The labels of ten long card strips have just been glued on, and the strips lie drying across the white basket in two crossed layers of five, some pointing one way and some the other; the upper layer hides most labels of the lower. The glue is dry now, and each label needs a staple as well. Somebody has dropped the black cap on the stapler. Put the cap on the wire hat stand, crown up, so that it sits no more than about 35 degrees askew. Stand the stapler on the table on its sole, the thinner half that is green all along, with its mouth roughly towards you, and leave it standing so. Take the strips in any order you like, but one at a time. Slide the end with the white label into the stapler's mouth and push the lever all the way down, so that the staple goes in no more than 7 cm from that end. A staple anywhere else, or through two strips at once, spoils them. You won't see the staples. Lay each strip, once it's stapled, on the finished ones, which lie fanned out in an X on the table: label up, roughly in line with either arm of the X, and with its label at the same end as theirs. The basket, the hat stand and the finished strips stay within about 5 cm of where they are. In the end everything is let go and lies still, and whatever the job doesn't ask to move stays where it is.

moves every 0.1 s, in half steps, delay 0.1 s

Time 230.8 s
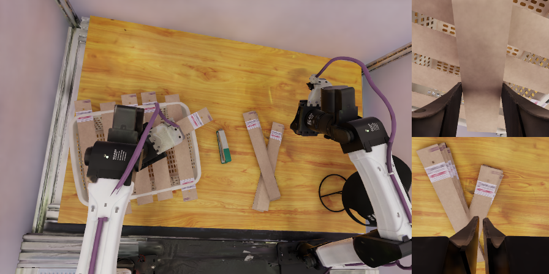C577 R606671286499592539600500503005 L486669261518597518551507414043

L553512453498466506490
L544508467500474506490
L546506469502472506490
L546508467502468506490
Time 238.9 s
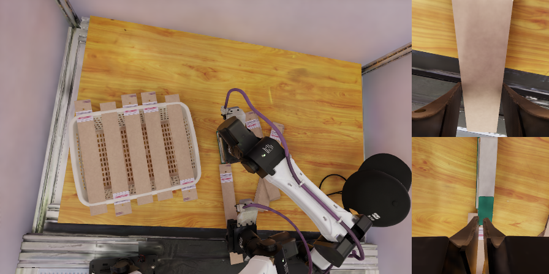C577 R556690265494597525598500521005 L564703195489598519599509510043

R506498504 L503500510
R504498504 L502500508
hold
hold
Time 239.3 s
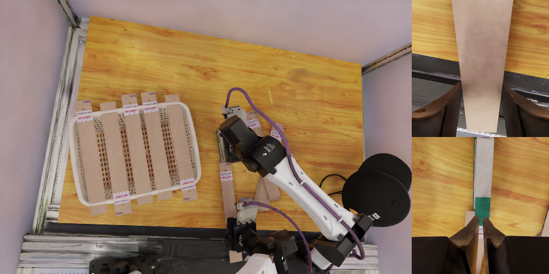C577 R557690266494597525598500522005 L564703196489598519599509509043

R496498498
hold
hold
hold
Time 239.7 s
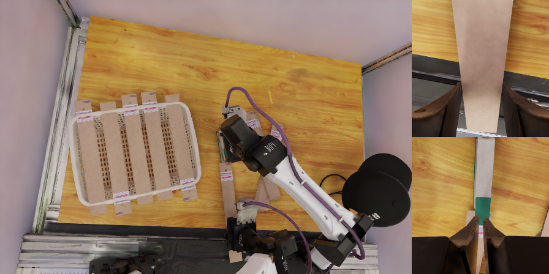C577 R557690266493597525597501522005 L564703196489598519599509509043

R500506498 L503498510
R502510500 L501496520
R502514500 L500496532
R504518500 L500494540
R504522500 L502496542
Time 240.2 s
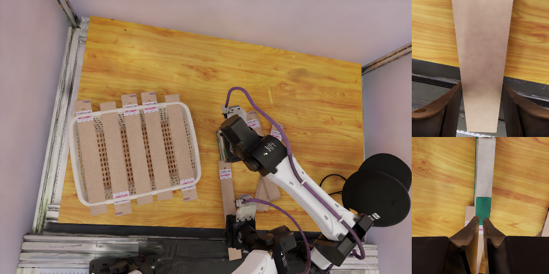C577 R557690266493597525597501522005 L563703199489598519599510509043

R504526500 L502498540
R504524500 L504498530
R504520500 L503502524
R504516500 L505504518504504498490
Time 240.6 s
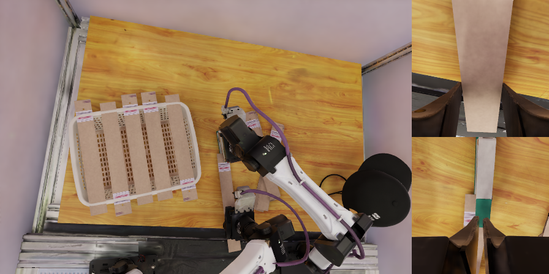C577 R557691266493597525597501522005 L563703204488598519599510510043

R506516500 L505506518
R506514500 L505506514
R504514500 L501512510504500500490
R504512500 L498516506506500500490
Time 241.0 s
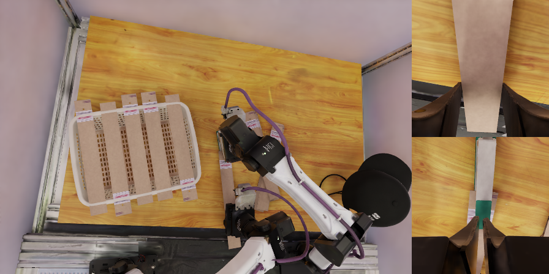C577 R557693266493597524597501522005 L563704207490597520599509509043

R500506502 L498520504508500502490
R500502502 L496518500
L492516496
L488514495
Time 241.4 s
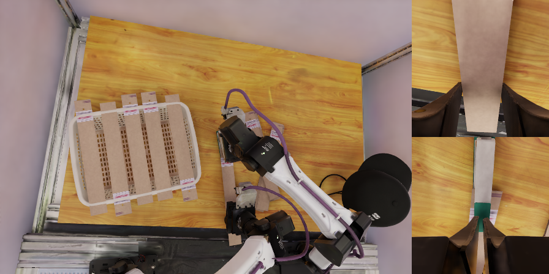C577 R557694266493597525597501522005 L565705209491597524599507509043

L488512493
L490508493
L496502494
L498502494
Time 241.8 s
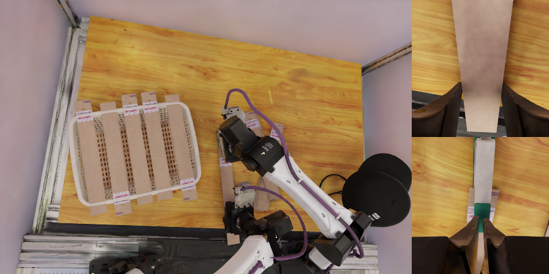C577 R557694266493597525597501522005 L563706208490597524599508509043

L496502494
R502508496 L496502494
R502522496 L498504494
R502534496 L496504494
R500538498 L496502494
R502550498 L496502494
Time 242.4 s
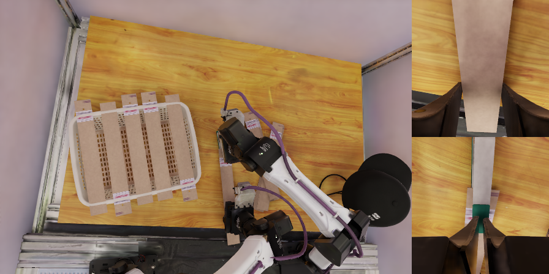C577 R558698264493597523597501522005 L563706208490597524599508509043

R502554498 L496502494
R504560498 L498502494
R504568498 L498502494
R504580498 L498502494
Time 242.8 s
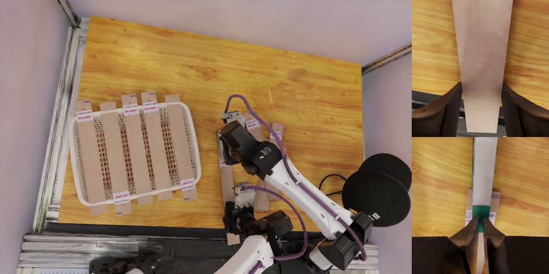C577 R558699264490596526597504523005 L563706208490597524599508509043

R506590498498502494500 L496502494
R506600496496502492500 L496502494
R508610496496502492500 L496504494
R508618496493502490500 L496502496
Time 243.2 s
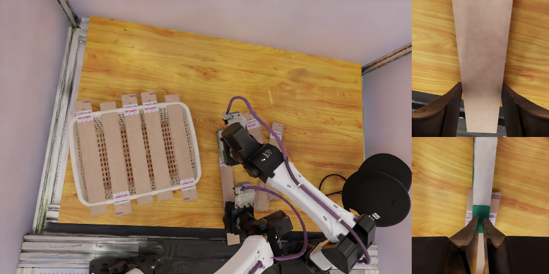C577 R558699264488595528597505523005 L563706208490597524599508509043

R508624494493502490500 L498502494
R508626494491502488500 L496502494
R508626496491502488500 L496502494
R506624498491502488500 L496502496
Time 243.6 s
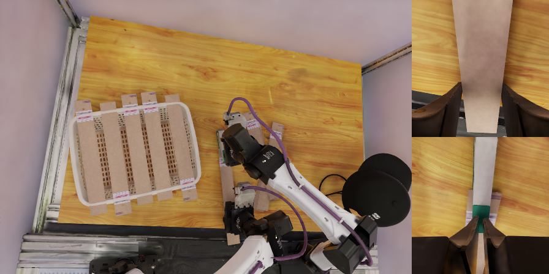C577 R558699264487595529597506523005 L563706208490597524599508509043

R508622498491502488500 L496502494
R506620498491502488500 L496502494
R506622498491502488500 L496502494
R506624498491502488500 L496504494
R506624500491502488500 L496504494
R506626500493502488500 L496502494
R506628500493502488500 L496502494
R506628500491502488500 L496502494
R506628500493502488500 L496502494
R506628500493502488500 L498502494
R506630500491502488500 L496502494
R500500500500500500500 L496502494
L496502494
R502514498 L498504494
R502514498 L498502494
R502512498 L496502494
R504512496 L498502494
R504510496 L496504494
R504508496 L496504494
R504508496 L498502494
R504508496 L498504494
R504508496 L496504494
R504510496 L496502494
R504510496 L496502494
R504510496 L498504494
R504510496 L496502494
R504510496 L496502496
R504508496 L496504494
R504488496494500492500 L498502494
R506466498489502487500 L496504494
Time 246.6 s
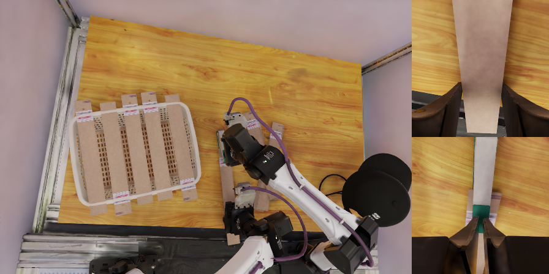C577 R558698264487595529597506523005 L563706208489596525599508509043

R529450508489504487500 L496504494
R553450513491508485500 L496504494
R562470506491508486500 L498504494
R571466516497510488500 L498504494
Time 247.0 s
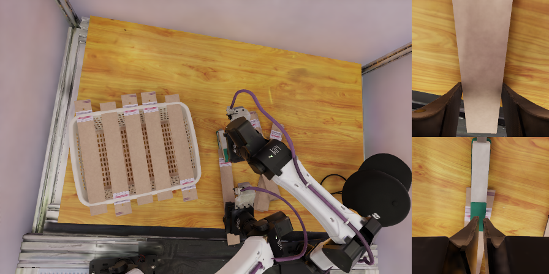C577 R562692266492596526598503520005 L563706208489596525599508510043

R570454526504508494500 L498502496
R556450527508506498500 L498502496
R562438532512506499500 L499498478494500500490
R568430534514506501500 L500494462494500500490
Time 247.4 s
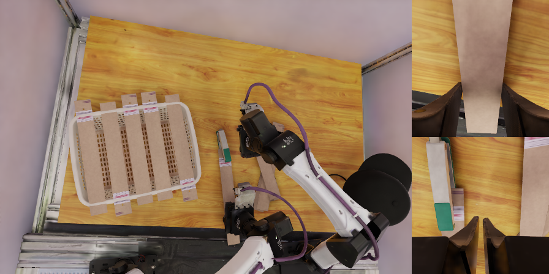C577 R571691269495597524599501515005 L563706208489596525599508510043

R554438525514504499500 L500494462494500500490
R560440527512506499500 L506492440490502499490
R564444524510506497500 L513488421488502499490
R572446528510508497500 L524482400486502499490
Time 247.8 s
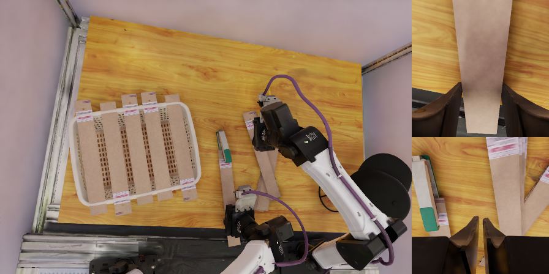C577 R580685275495596529599501511005 L564706205489595528599508511043

R576440532512508497500 L532478390484502499490
R570434532514508499500 L549464421486498497490
R560432529514504499500 L572450458490494497490
R537440522514502501500 L565452484492492496490
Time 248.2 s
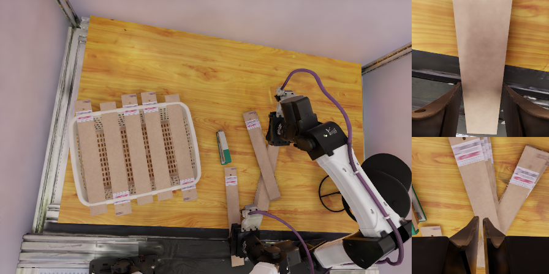C577 R593682279498595531600500506005 L571704190490597524599508506043

R529442520514502501500 L553458519494492492490
R525444519512502501500 L535466544494492492490
R523446519512502501500 L533468552493492490490
R523446519512502501500 L542470574495492484490
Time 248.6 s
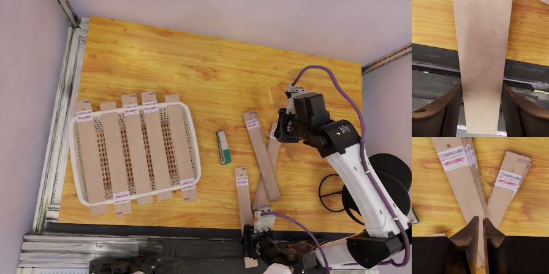C577 R597679281499595532600500504005 L578700193493597524599505510043

R523448517512502501500 L541472582497494482490
R521448515512502501500 L543472586499496480490
R517448515512500501500 L551472589499498476490
R513448513512500503500 L557470591500498472490
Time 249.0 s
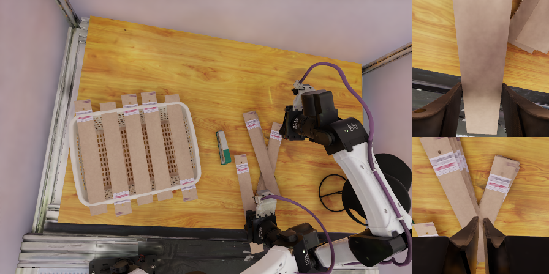C577 R601678283500594533600499503005 L581699206496597525599499517043

R509450512510500503500 L560470593500498470490
R507450510510500503500 L562470595502498470490
R505452510510500503500 L564468596502500470490
R504454508510500503500 L564466596504500470490
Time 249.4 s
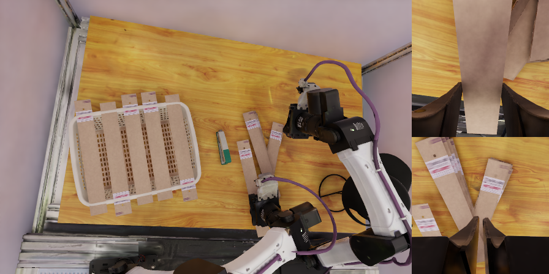C577 R603676284500594535600499502005 L587698220504596526597490521043

R502456508510500503500 L562466597504500468490
R502456508510500503500 L560464595504500470490
R502456508510500503500 L557464591504500470490
R500456508510500503500 L550466571504502474490
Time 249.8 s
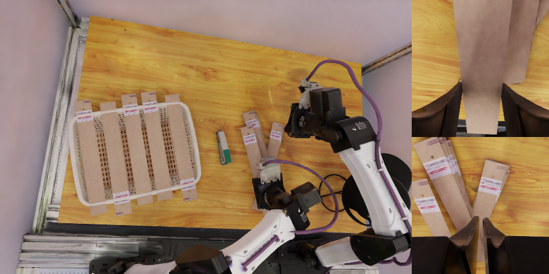C577 R604676285501594534600499502005 L592697231511595528595481524043

R498456508510500503500 L544470560505502476490
R498456508510500503500 L539472552505504478490
R498456508510500503500 L543472552505504478490
R500458506510500503500 L539472552505504480490
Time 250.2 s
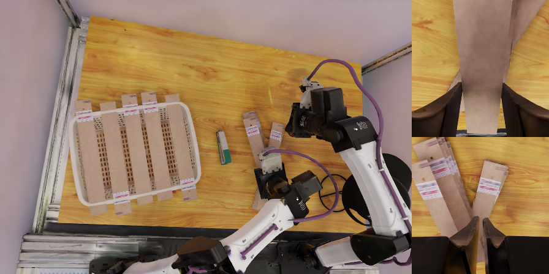C577 R604675285501594535600499502005 L596697239517594530593475526043

R500462506508500504500 L535472544505504482490
R500468502506500504500 L528476534503504484490
R498472502506500502500 L525480525503506484490
R498474502506500502500 L525484523503506484490
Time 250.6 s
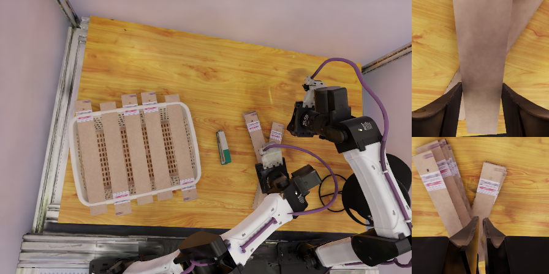C577 R605673285500593536600499501005 L597697242518593531592473527043

R496476502506500502500 L523490525503506486490
R498482502 L519498523501504488490
R498490502 L513500519501504490490
L511500517499504490490
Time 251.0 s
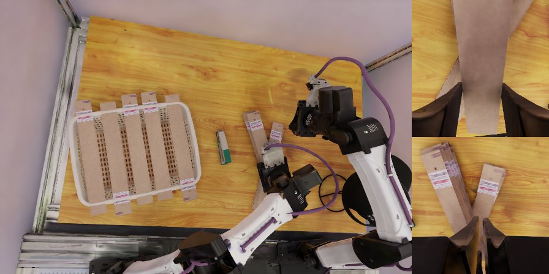C577 R605670286499592539600500501005 L599697243521592532592470526043

R498504500 L509496515500504492490
R498506500 L511488517499504490515
R498506500 L513486517501504490515
R498506500 L513486517499504490514
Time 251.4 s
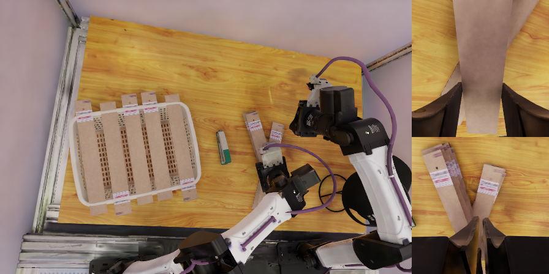C577 R605670286499592539600500501005 L599699243521592532592470526049

R500506502 L511486515502504492500
R500506502 L509488510500504494500
R500506502 L510490503
R498506500 L510490501
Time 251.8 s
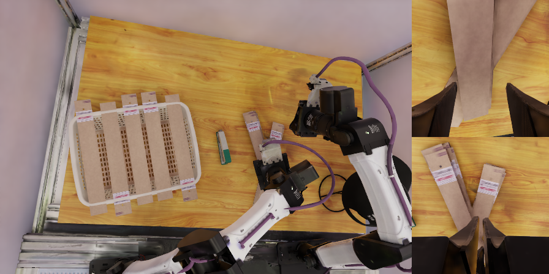C577 R605670286499592539600500501005 L599698245524592531591468525056

R500506500 L508490502
R500504502 L506492500
R500504502 L502496500
R500504502
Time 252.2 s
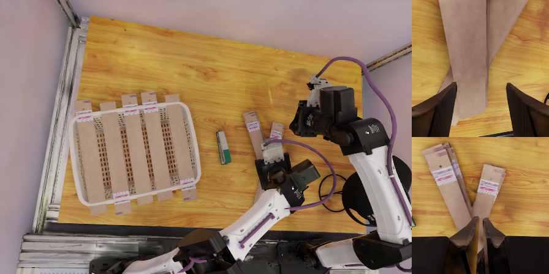C577 R605670286499592539600500501005 L600697245526591531591466524056

R500504500
R500504502
R500504500
R500504500
R500504502
R500504500
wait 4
L494478500
L490454503
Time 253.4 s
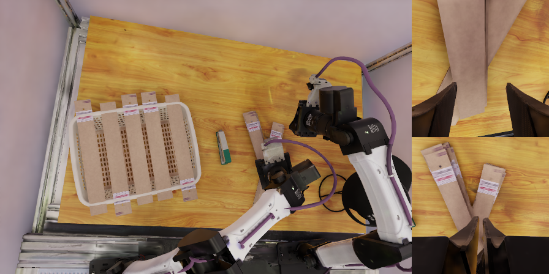C577 R605670286499592539600500501005 L600697245526591531591466524056

L465446512498500504500
L439448522496502508500
L419460525495502512500
L406450530495502510500
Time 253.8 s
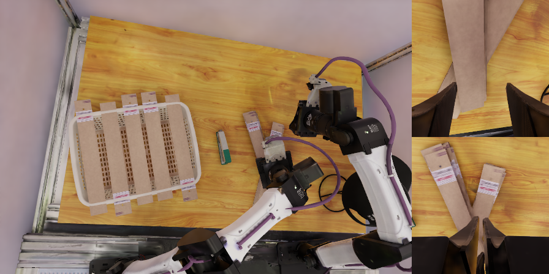C577 R605670286499592539600500501005 L596694248522593530592470525056

L405436528496504508500
L405426522496508506500
L432434508498508502500
L428444506496508504500
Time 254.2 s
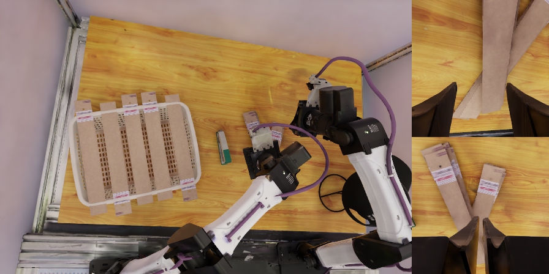C577 R605670286499592539600500501005 L584688255518594529593474526056

L422452505494508506500
L409452511492508508500
L426454506494506506500
L422448509496506506500
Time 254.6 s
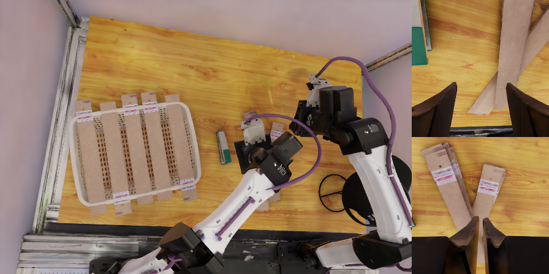C577 R605670286499592539600500501005 L574685259514596526594479526056

L422446507496508506500
L413440511496510506500
L434442504498508502500
L427438512498506502500
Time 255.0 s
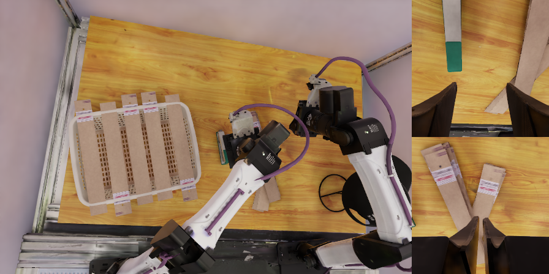C577 R605670286499592539600500501005 L563684262509597522596485525056

L425434514500506502500
L417430517498508504500
L436436510500508500500
L431438512500506502500
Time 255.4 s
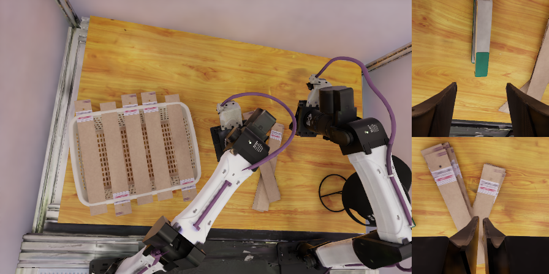C577 R605670286499592539600500501005 L554680266506598520596488525056

L426446508498508504500
L415444513498508504500
L436450508500508502500
L426460510498506504500
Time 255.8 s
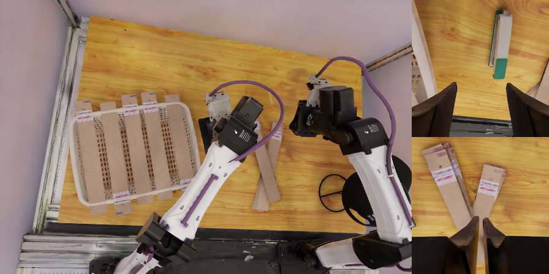C577 R605670286499592539600500501005 L542676271503598519597492524056

L424464510496508504500
L417464517496508506500
L436470510498508504500
L434484510494506506500
